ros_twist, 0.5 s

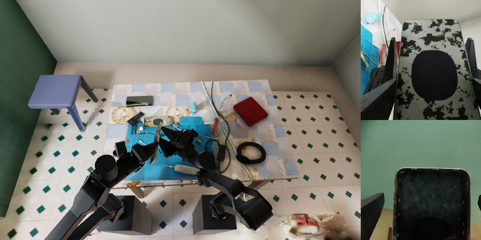R 236 20 280, 48 81 34, 9 34 -94, 86. L 180 45 281, 67 -72 -17, -9 -31 94, 67. Camera -113 -45 979, 50 -1 -86, -1 -100 1

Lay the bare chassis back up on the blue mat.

right_twist: {linear: {x: -0.040, y: -0.083, z: -0.024}, angular: {x: -0.49, y: -0.15, z: -0.33}}
right_gripper: {position: 0.086}
left_twist: {linear: {x: 0.010, y: 0.018, z: -0.013}, angular: {x: 0.17, y: -0.06, z: 0.03}}
left_gripper: {position: 0.060}
